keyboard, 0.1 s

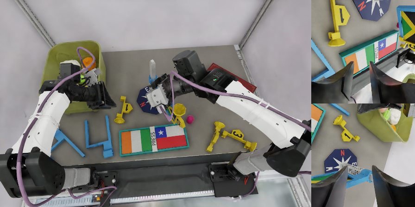R -13 537 319, -83 56 4, -39 -63 67, 47. L -198 632 313, 53 78 34, 83 -56 -1, 30. Camera 816, -1 89 45, 100 1 0

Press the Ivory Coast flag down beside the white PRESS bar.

R> a6 f6 s8 q1 l1 L> d4 f4 s11 k1 e2 l1 x1
